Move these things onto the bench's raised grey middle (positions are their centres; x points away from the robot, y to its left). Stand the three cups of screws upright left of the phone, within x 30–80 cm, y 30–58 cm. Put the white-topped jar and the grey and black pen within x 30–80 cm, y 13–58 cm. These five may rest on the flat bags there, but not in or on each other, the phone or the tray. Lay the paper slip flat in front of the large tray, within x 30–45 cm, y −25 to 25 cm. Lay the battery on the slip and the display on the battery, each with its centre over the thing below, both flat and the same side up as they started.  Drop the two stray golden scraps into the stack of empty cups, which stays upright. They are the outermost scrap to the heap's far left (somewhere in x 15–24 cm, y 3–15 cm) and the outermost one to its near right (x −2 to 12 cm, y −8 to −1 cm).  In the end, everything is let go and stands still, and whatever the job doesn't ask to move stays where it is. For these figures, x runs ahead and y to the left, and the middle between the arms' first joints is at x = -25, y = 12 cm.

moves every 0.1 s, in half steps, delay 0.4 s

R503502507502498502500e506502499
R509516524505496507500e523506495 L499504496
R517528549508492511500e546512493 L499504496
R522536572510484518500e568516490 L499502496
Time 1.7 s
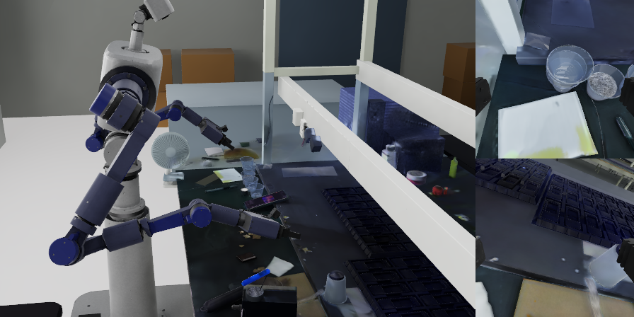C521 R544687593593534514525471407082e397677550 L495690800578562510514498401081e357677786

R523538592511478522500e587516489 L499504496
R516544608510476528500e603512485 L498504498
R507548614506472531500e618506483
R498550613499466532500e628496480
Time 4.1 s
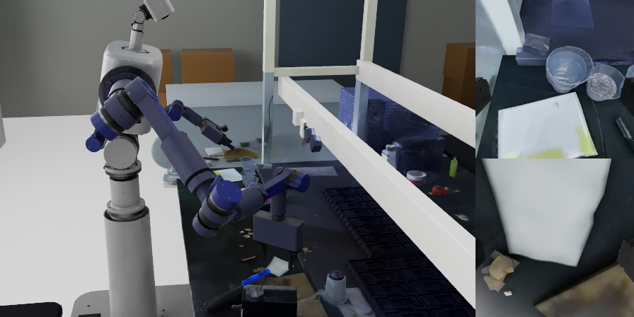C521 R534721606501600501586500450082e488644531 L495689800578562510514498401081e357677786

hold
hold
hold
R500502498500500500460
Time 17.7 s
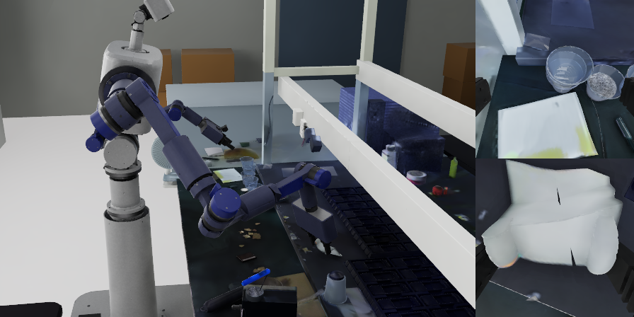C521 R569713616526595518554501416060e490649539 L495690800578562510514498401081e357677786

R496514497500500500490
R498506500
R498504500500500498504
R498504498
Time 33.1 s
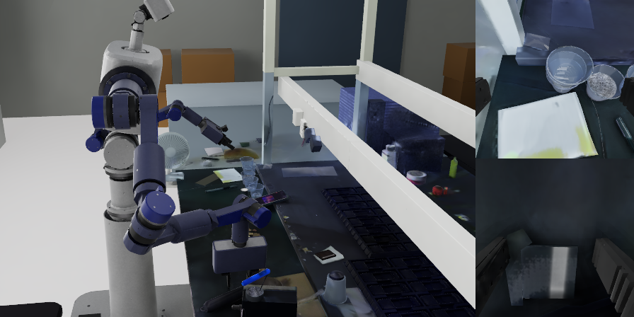C521 R504726586497598519598499520045e453640504 L495690800578562510514498401081e357677786

R500500500500500500494
R495498507500500500504
R490496513500500500490
R485476518
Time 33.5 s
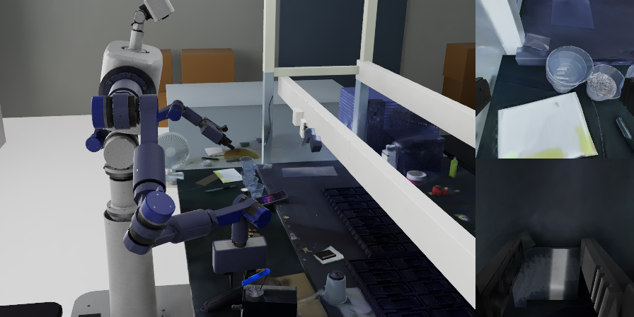C521 R504726586497598519598499520034e453640504 L495690800578562510514498401081e357677786

R483458522500500500504
R516450541500516500500
R545446563500532500500
R534466543502518498500
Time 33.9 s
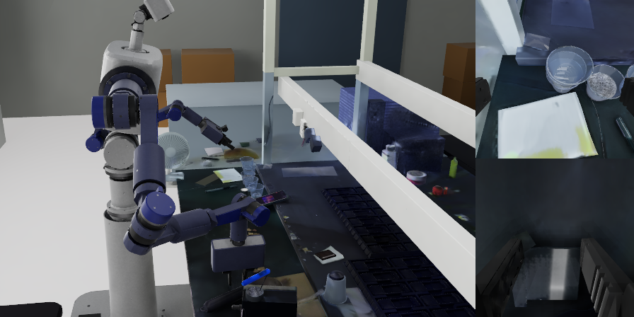C521 R502725588497598519598499520034e454640505 L495690800578562510514498401081e357677786

R508492511
hold
hold
hold
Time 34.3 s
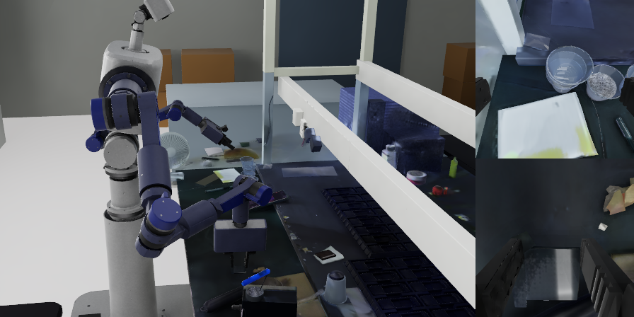C521 R506715597499598520600500507034e458645509 L495690800578562510514498401081e357677786

R516500502498504498500e503508508
R557500508499512490500e510528526
R609496518501522482500e517550549
R650490522501532478500e529568575
R674484524505540477500e536578600
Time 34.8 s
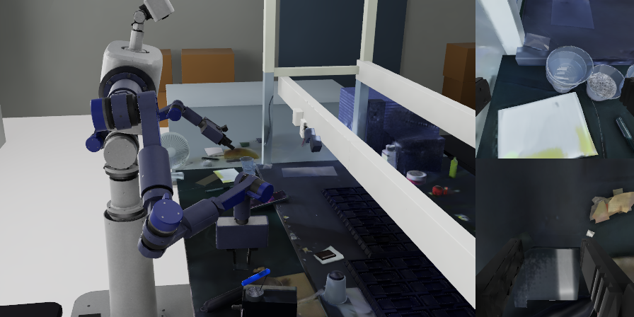C521 R507714597500598520600499506034e459647512 L495690800578562510514498401081e357677786

R681478523507548481500e542578624
R669478519506554487500e550570643
R644482525509556493500e551558659
R611494530510552503500e549538663
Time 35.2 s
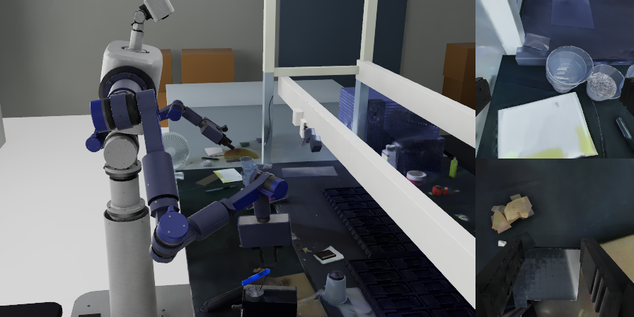C521 R533713600517597518598486487034e464657524 L495690800578562510514498401081e357677786

R583504543510548512500e548520667
R548510556512540518500e540504655
R523516564509532520500e530492640
R504514567507524519500e521486616
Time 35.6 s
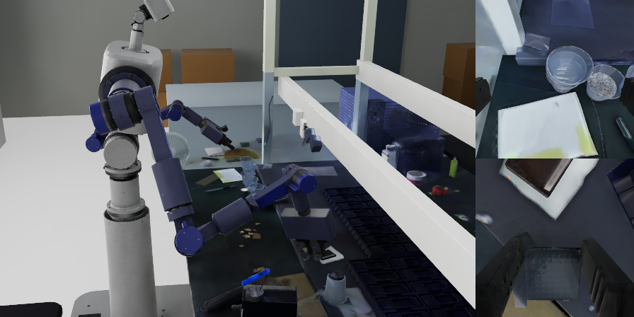C521 R570710604530595511581481444034e475671558 L495690800578562510514498401081e357677786

R493512560508516517500e515484589
R495506536505508509500e507488550
R498502516e503496519
hold
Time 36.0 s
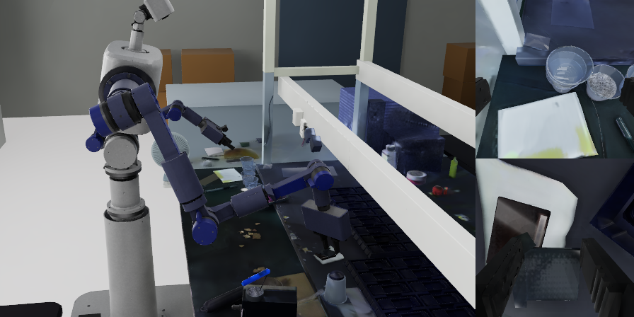C521 R576713614521597511567494426034e481672585 L495690800578562510514498401081e357677786

hold
hold
hold
R500510500
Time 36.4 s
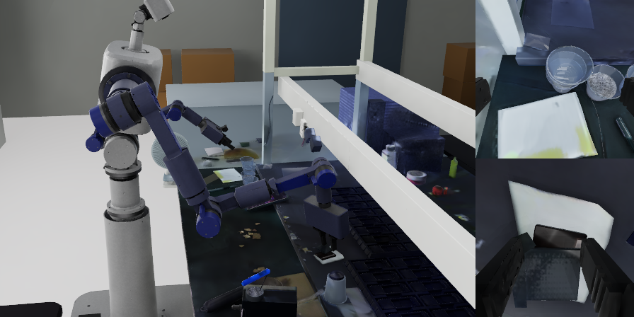C521 R576714621516598512563499422034e483670595 L495690800578562510514498401081e357677786

R500520500
R500516500
R500512500
R500506500500500500514
R500502500500500500513
R500500500500500500506
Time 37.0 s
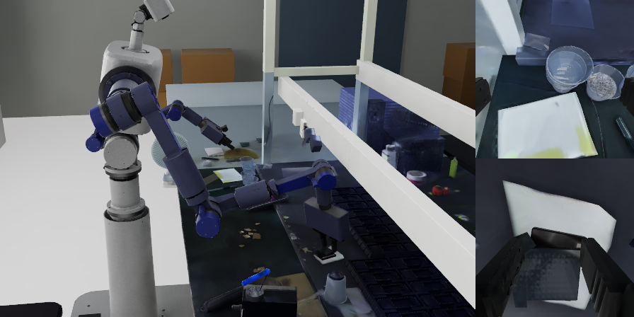C521 R576716620516598512562499422034e483670595 L495690800578562510514498401081e357677786

hold
hold
hold
R498482498
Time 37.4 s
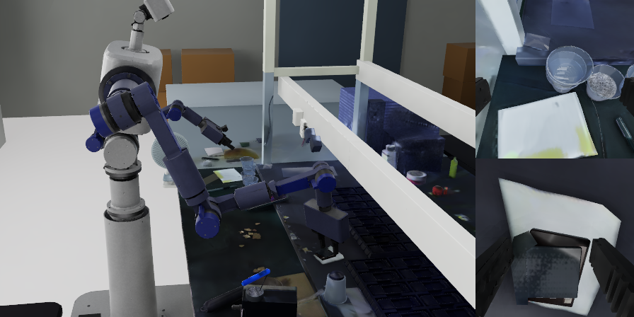C521 R576717620516598512562499422047e482671595 L495690800578562510514498401081e357677786

R495464495
R463448478500500500535
R435438462500500500535
R426438457500500500523
R426436457500500500506
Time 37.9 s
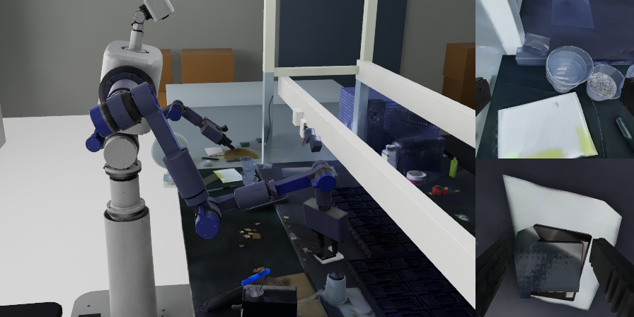C521 R575714620516598512562500422047e481671594 L495690800578562510514498401081e357677786

R459466476
R491494493
hold
hold
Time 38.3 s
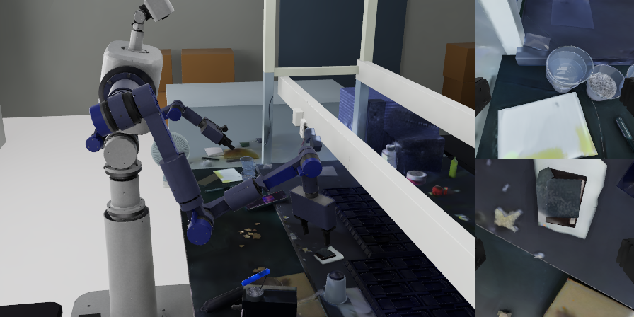C521 R562701613516598512562500422081e478674591 L495690800578562510514498401081e357677786

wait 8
L509488491498502498500e508504511
L533458466495508493500e536512546
L554424435494518489500e570516587
L559404414494524487500e598510620
L544404407495528491500e618492643
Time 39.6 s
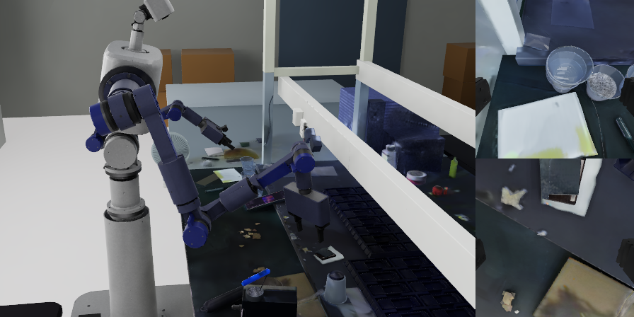C521 R559698611516598512562500422081e476675589 L495689799578562509514498401081e359678789

L521418412501528496500e629470652
L497444437509524505500e627442654
L480472471517516511500e616422643
L473490504518506513500e591410621
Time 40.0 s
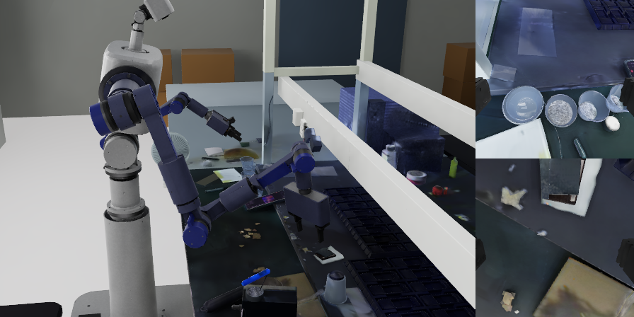C521 R559698611516598512562500422081e476675589 L506671781582556492497490401081e377677811

L467506530520500515500e566410599
L474508539516496513500e542426571
L485504530511496506500e520454539
L494500511e506484513
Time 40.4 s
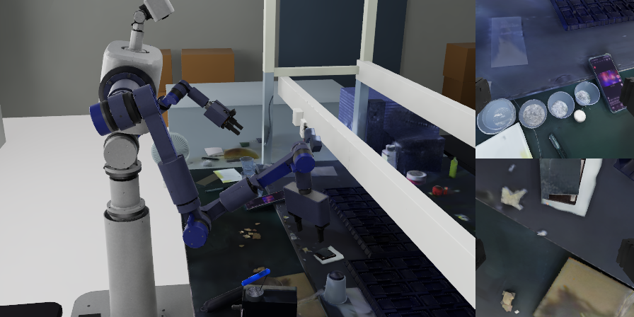C521 R559698611516598512562500422081e476675589 L502665772576563487486497401081e399665839

hold
hold
hold
hold
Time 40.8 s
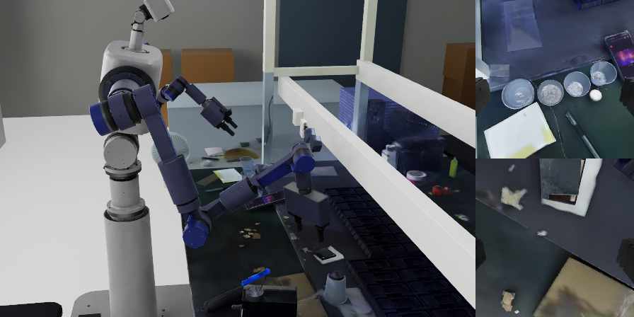C521 R559698611516598512562500422081e476675589 L498666778573569494488505401081e407654850

L505512491497500504500e513504494
L517544464492498513500e545514480
L531580428486496524500e586522462
L541602399487496530500e621520445
L546610381491494535500e650508429
L546606379499492536500e666486415
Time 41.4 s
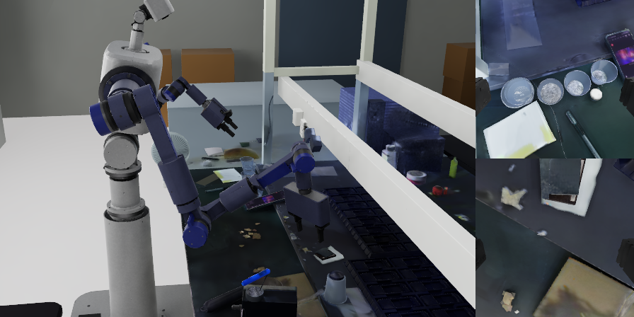C521 R559698611516598512562500422081e476675589 L499669776571571493488503401081e410654849

L549588390509490534500e672464404
L551566415516486527500e662442401
L553544441522482517500e640428401
L552522465525482510500e612424411
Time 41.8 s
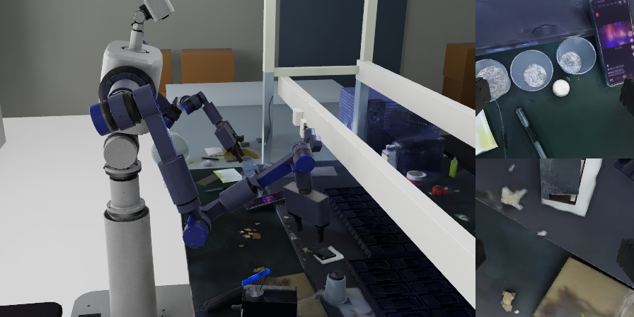C521 R559698611516598512562500422081e476675589 L507692754551585490494492400081e435656837

L546508487522484503500e581434431
L529498494512490500500e544458460
L511496496e514484484
L504498499
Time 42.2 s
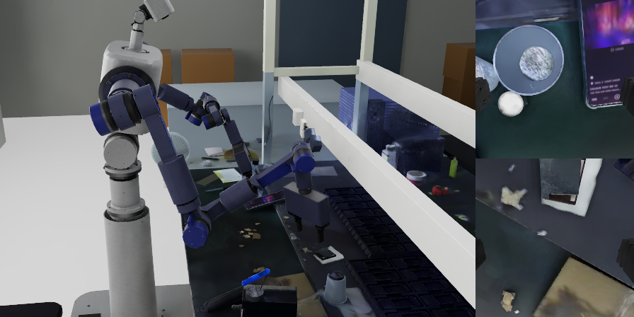C521 R559698611516598512562500422082e476675589 L517707738534594507508505400081e466645818

hold
hold
hold
L498506502500500500460
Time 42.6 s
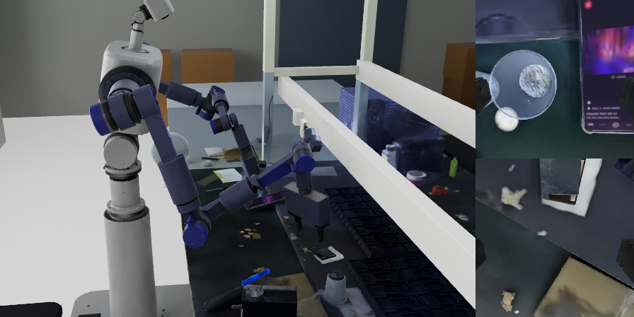C521 R559698611516598512562500422082e476675589 L522707737533593517514513402081e476637809

L497510504500500500460
L499512504500500500460
L500514502500500500471
L497514504500500500484
L497514504500500500493
